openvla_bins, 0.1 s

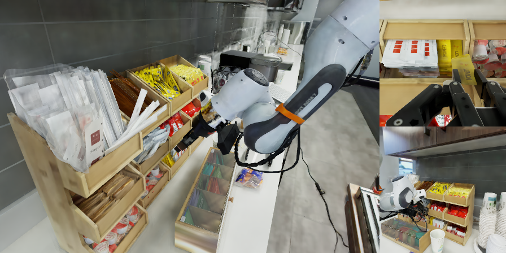R -33 69 730, -58 55 60, -44 41 -80, 24. Camera 559, 5 -88 -48

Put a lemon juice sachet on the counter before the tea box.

128 128 128 128 128 128 0
